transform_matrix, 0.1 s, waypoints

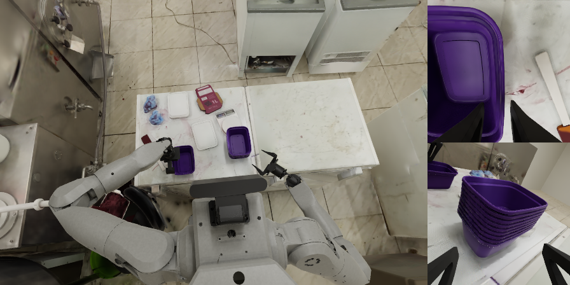R 393 -227 112, 67 73 -11, 72 -61 34, 89. L 442 239 85, -1 0 -100, -2 100 0, 28. Camera 62 35 1331, 34 -2 -94, -9 -100 -1
right matrix: -0.180 0.720 0.670 0.393 0.307 -0.606 0.734 -0.227 0.935 0.337 -0.112 0.112; gripper: 0.089
left matrix: -1.000 -0.015 -0.011 0.442 -0.015 1.000 0.003 0.239 0.011 0.003 -1.000 0.085; gripper: 0.028

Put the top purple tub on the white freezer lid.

right matrix: -0.186 0.720 0.669 0.394 0.303 -0.606 0.736 -0.226 0.935 0.339 -0.105 0.111; gripper: 0.090
left matrix: -1.000 -0.011 -0.011 0.440 -0.011 1.000 0.010 0.240 0.011 0.010 -1.000 0.128; gripper: 0.029
